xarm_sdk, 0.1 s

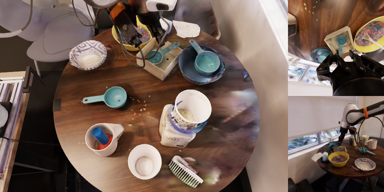R 754 140 132, 28 11 -95, -40 92 -1, 46. Camera 669 -330 619, 4 45 -89, 100 -6 1
arm.set_servo_cartesian([754.0, 140.3, 132.0, -179.3, 17.4, -156.0])
arm.set_gripper_position(453)

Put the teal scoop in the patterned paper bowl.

arm.set_servo_cartesian([764.3, 148.3, 134.0, -179.9, 17.5, -156.2])
arm.set_gripper_position(448)
